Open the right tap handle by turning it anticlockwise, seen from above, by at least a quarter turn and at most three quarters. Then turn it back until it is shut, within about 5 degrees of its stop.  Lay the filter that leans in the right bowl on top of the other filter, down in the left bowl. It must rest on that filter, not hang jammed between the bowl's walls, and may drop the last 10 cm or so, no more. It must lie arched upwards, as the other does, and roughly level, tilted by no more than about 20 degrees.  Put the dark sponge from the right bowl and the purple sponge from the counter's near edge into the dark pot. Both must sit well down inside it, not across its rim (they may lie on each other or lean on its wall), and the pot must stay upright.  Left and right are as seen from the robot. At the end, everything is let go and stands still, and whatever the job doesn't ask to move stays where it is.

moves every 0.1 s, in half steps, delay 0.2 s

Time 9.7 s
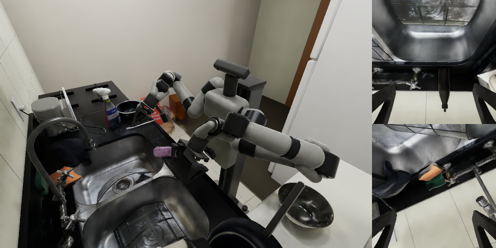C534 R442610410436564458523464410088e482602518 L494618349449580468555502417089e599600342

R439548429517474533491
R436548430517474533487e456460447
R435550427519474534492e457454441
R437534425516474537487
R437522421514474538492
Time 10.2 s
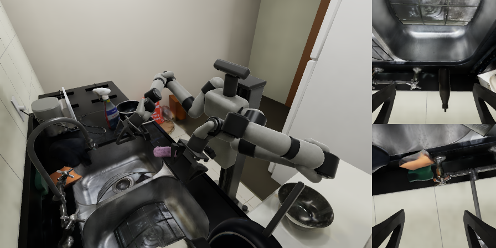C534 R424624395429552453548488413066e472597508 L493618349449580468555502417089e598600342

R441536433511480527492
R451548439511486517500e473460425
R457538448505492508500e480454425
R463518450501494506500
R464500445497496505500
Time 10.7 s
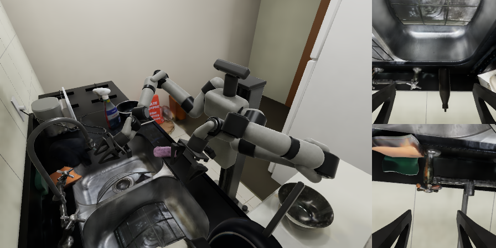C534 R410632380426540446562508422053e464590492 L493618349449580468555502417089e598600342

R460518455
R480528475e496488455
R498520492e500486478
R506502494
R507488490
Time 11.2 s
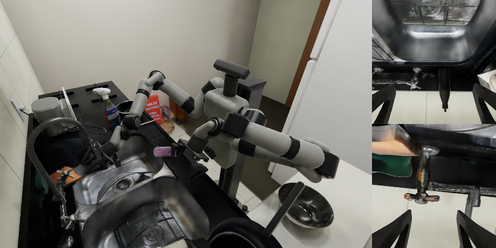C534 R399637371425538445562511422053e461586478 L494618349449580468555502417089e598600342

R505494496
R504498498
R504498498
hold
hold
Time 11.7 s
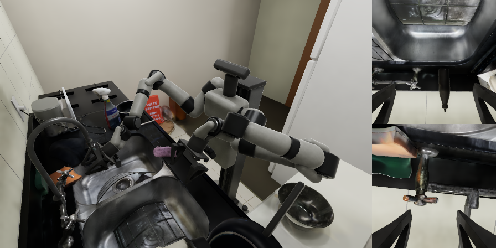C534 R400637370426538445563511423053e461585477 L494618349449580468555502417089e598600342

R488508485
R477516473
R468520472
R475528476
R477526492e499502468
R477518502e500496481
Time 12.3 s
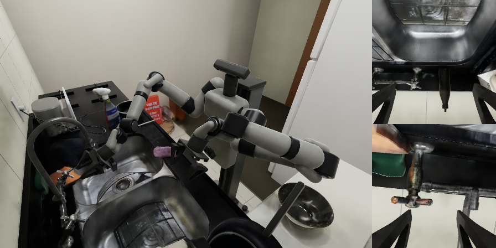C534 R397637365426537444564511424053e461586471 L493618349449580468555502417089e598600342

R476508511
R476490511
R474492514
R473498516
R472496520
